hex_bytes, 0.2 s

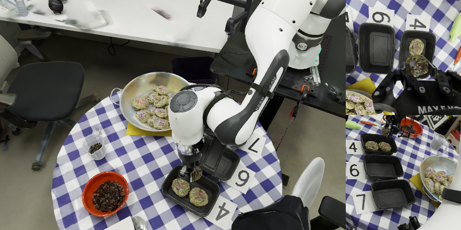R 65 817 371, 12 99 -10, -45 -3 -89, 56. Camera 958, 0 80 60, 100 0 0

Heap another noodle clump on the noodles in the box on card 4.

8C08A18F47F4835869CD7
